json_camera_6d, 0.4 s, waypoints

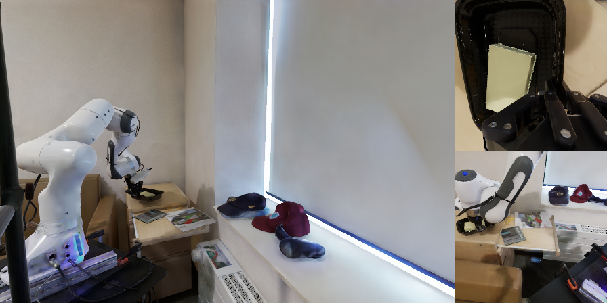R -598 299 1489, 13 90 42, -43 44 -79, 10. Camera 531, 1 -99 -13
{"arm": {"position": [-0.598, 0.299, 1.489], "rotation": [0.892, 0.077, -0.445, -0.431, 0.435, -0.790], "gripper": 0.010}}

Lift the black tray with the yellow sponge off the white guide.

{"arm": {"position": [-0.589, 0.317, 1.498], "rotation": [0.881, 0.069, -0.469, -0.449, 0.437, -0.779], "gripper": 0.034}}
